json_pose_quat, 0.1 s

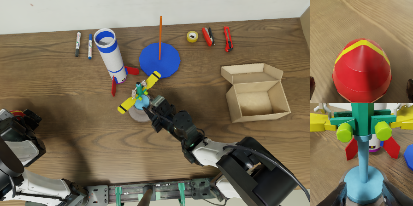R 302 -16 127, 71 66 -26, 68 -74 -1, 36. L 298 521 45, 59 64 -49, 74 -67 0, 91. Camera 54 -25 835, 34 -2 -94, -7 -100 0
{"right": {"position": [0.302, -0.016, 0.127], "rotation": [0.223, -0.740, -0.287, -0.565], "gripper": 0.036}, "left": {"position": [0.298, 0.521, 0.045], "rotation": [0.201, -0.790, -0.350, -0.461], "gripper": 0.091}}

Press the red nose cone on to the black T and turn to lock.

{"right": {"position": [0.302, -0.016, 0.126], "rotation": [0.223, -0.741, -0.287, -0.565], "gripper": 0.035}, "left": {"position": [0.307, 0.529, 0.036], "rotation": [0.199, -0.795, -0.344, -0.459], "gripper": 0.092}}
